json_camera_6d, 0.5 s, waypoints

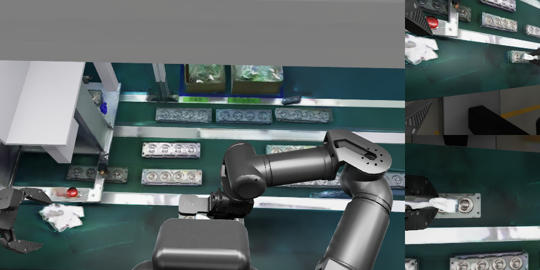R 27 261 1080, -17 44 88, 1 -89 45, 18. L -423 250 980, 50 40 76, -4 89 -45, 108. Camera 1155, -1 -45 -90
{"right": {"position": [0.027, 0.261, 1.080], "rotation": [-0.985, -0.089, -0.148, 0.013, -0.893, 0.450], "gripper": 0.018}, "left": {"position": [-0.423, 0.250, 0.980], "rotation": [0.863, -0.199, -0.465, -0.035, 0.894, -0.447], "gripper": 0.108}}

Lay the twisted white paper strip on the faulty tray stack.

{"right": {"position": [0.029, 0.265, 1.088], "rotation": [-0.985, -0.088, -0.147, 0.012, -0.891, 0.455], "gripper": 0.044}, "left": {"position": [-0.423, 0.250, 0.980], "rotation": [0.863, -0.199, -0.465, -0.035, 0.894, -0.448], "gripper": 0.108}}
